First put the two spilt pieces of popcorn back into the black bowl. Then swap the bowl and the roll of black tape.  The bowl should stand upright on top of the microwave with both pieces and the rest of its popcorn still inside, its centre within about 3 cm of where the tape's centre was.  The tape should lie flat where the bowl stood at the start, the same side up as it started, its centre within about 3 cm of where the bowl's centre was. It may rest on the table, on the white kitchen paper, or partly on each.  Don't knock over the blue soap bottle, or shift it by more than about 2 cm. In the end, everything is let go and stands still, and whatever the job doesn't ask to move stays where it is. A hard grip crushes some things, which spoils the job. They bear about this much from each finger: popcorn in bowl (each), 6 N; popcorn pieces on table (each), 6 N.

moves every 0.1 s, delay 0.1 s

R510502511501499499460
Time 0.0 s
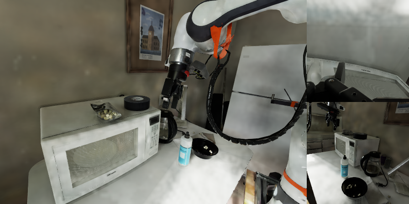C518 R517545365482596478451472418089e631464319

R521505521502498499460
R531507532503498498460
R531507530502497499460
R535506530503497499465
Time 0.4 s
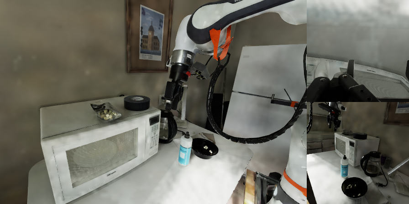C518 R520547370483596479450473417062e631464319

R537506530503496499475
R541506532504496498485
R535504526503496498494
R536504526503496498500
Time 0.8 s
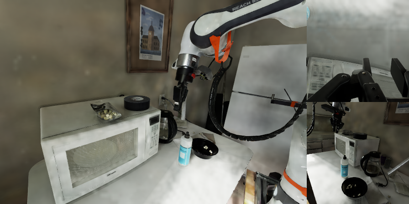C518 R529549380485597480451476416032e632464319

R537505527503496499500
R540506531504495498500
R535505526503496499500
R536505526503496499500
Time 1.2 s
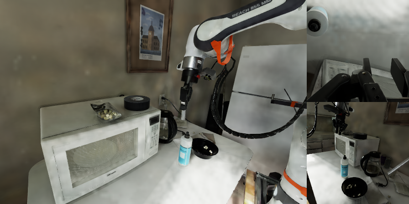C518 R538551388487598482453478415032e633464319

R537505527503496499500
R540505531504495498500
R534504525503496499500
R534504526503496499500
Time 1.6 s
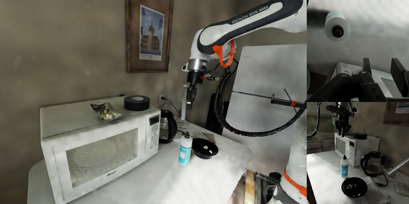C518 R547553396489598484454481413032e634464320

R535505527504496498500
R538507532504495498500
R532506527503496498500
R532507528503496499500
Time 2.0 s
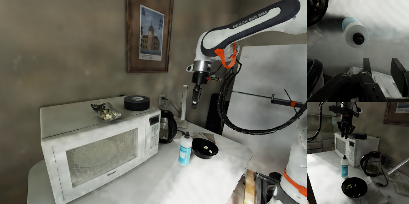C518 R556554404491599487456484412032e635464320

R533508531504496498500
R535509536504496498500
R529508531504496499500
R529508533504496499500
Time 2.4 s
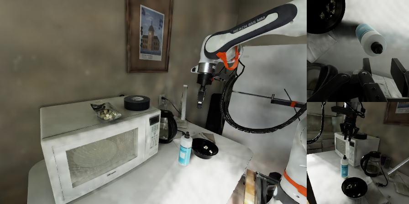C518 R565556411493599488458486410032e635464321

R530507536504496498500
R534507540505496498500
R528505535504496498500
R529505536504496498500
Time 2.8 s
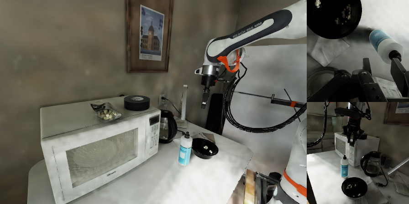C518 R574559419494599491459489409032e634464322

R530505538504496498500
R534506542505496498500
R529505536504496498500
R530505537504496497500
